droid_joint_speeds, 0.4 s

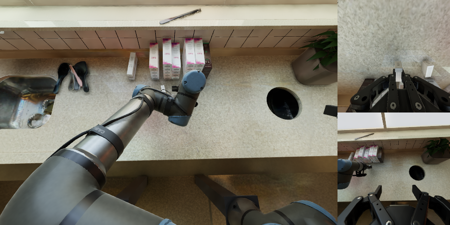R joints -74 -53 -110 -77 83 15, 374 -370 439, 52 1 -86, -1 -100 -2, 88. L joints -112 -123 -99 -29 97 -202, 616 -55 53, 34 0 -94, -1 100 0, 18. Camera 289 40 728, 28 -2 -96, -2 -100 1

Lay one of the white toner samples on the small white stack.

[0.00, 0.00, 0.00, 0.00, 0.00, 0.00, 0.00, 0.60, 0.46, -0.05, -0.39, -0.26, 0.68, 0.81]
